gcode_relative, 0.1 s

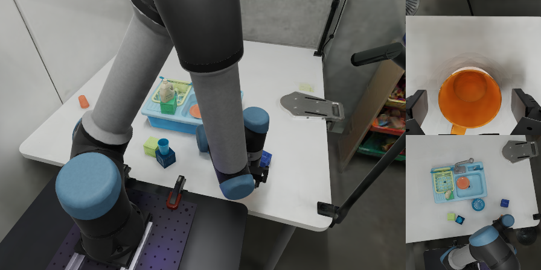R 309 -289 45, 0 0 -100, 0 100 0, 73. Camera -228 -294 792, 68 19 -71, 26 -96 0

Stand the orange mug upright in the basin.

G91 G1 X0.1 Y-0.1 Z-0.6 A0.0 B0.0 C0.0 S68.8
